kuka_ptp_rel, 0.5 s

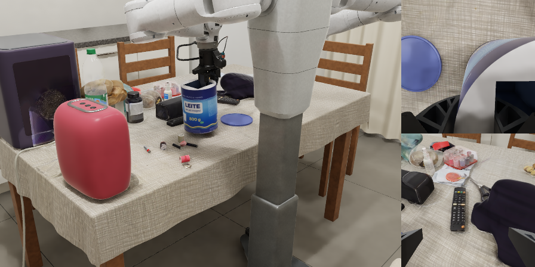R joints 12 28 -36 -112 60 12 24, 362 -406 208, 75 33 -58, 40 -92 -1, 89. L joints 15 -70 1 -101 16 -9 -82, 331 -37 156, 0 -8 -100, 0 100 -8, 26. Camera -684 958 577, 67 -63 -39, -68 -73 0

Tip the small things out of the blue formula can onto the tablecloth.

R: GRIP(89.1)
L: PTP_REL {A1 -5.46, A2 -2.84, A3 9.25, A4 3.01, A5 -3.70, A6 1.28, A7 6.62}
L: GRIP(0.0)
